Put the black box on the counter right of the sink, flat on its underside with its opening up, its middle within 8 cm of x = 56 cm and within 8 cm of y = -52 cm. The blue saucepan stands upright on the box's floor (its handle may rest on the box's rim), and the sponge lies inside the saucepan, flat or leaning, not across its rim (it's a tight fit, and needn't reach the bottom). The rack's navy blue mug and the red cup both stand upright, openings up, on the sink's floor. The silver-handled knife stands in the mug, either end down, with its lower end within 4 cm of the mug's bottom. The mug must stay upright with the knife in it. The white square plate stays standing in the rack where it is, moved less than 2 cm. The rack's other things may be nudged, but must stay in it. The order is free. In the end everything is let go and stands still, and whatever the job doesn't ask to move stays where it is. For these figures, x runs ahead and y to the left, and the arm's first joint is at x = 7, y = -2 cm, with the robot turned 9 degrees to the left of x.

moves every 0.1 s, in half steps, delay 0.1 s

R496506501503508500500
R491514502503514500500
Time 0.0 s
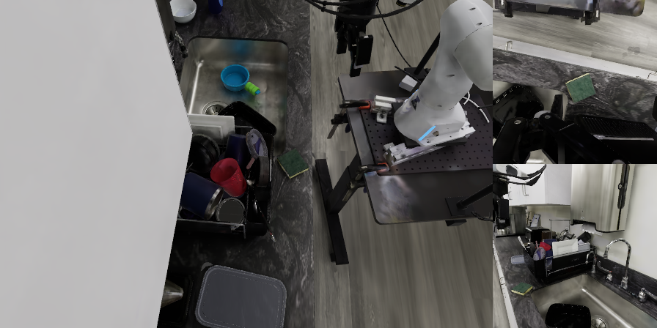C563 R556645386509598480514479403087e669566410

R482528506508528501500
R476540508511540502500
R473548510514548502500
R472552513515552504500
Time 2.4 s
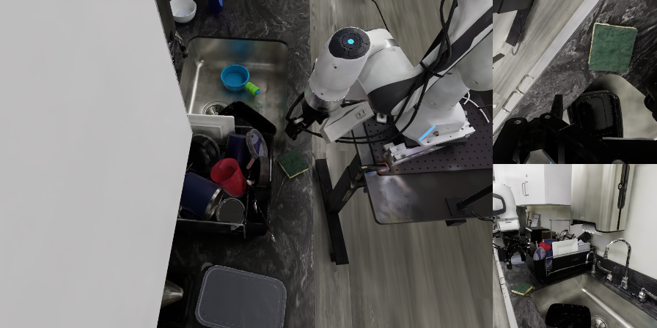C563 R539696373493599511417500444087e632560393

R492568456504510502500
R493556460501508502500
R491552462500508500500
R489544468500508500500
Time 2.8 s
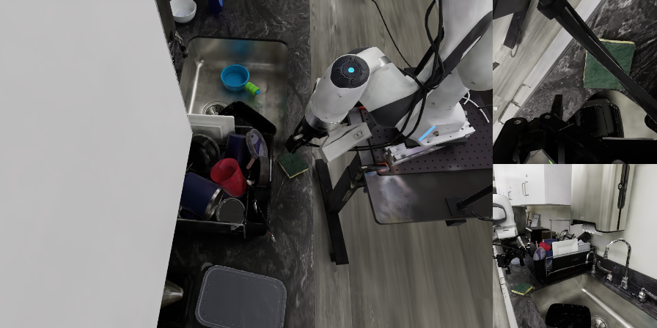C563 R539705367492599514415500448087e621561394

R488540471501506502500
R490536473
R490530477500506500500
R491524482
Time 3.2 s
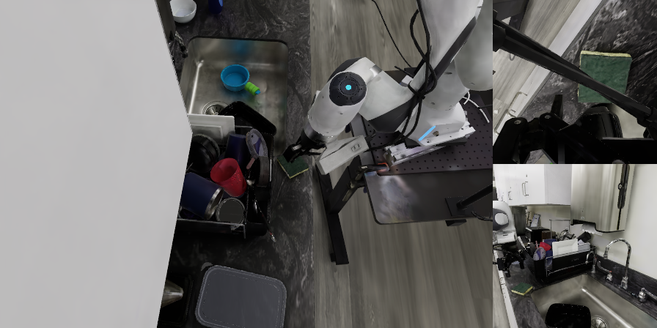C563 R539710364492599514414500449087e615562395

R491520482
R492518483
R495516484501504502500
R495516484
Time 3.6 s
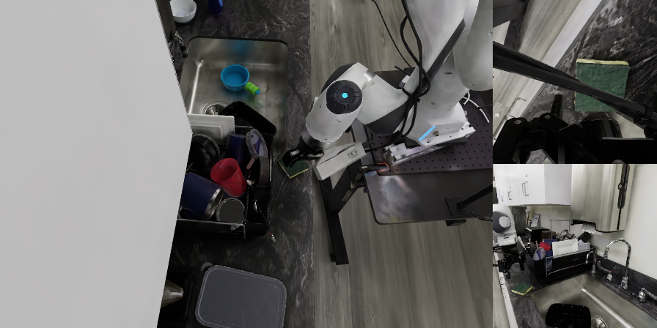C563 R538713362492599515413500451087e610564396

R495512486
R496506491
R494502495
R493500498
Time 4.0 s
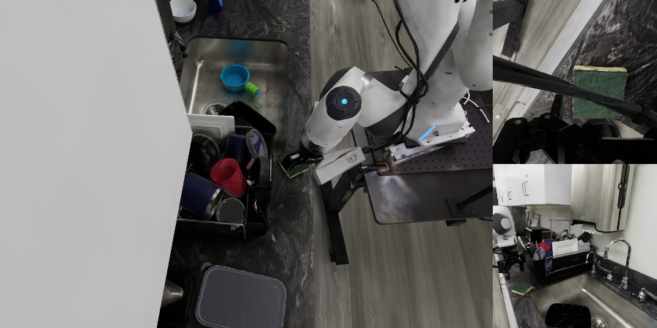C563 R538714360492599514413500451087e608565396

R494500499
R497500500
hold
hold
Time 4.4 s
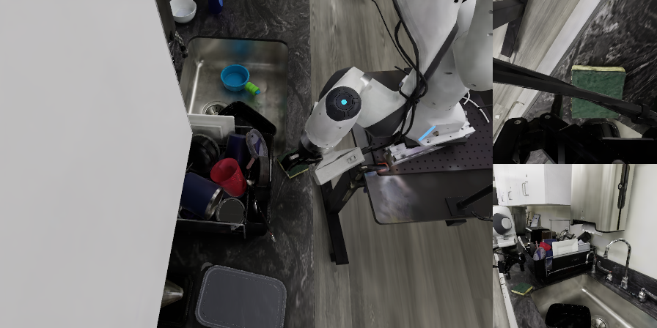C563 R538714360492599515413500451087e607565396

hold
hold
hold
R498516504
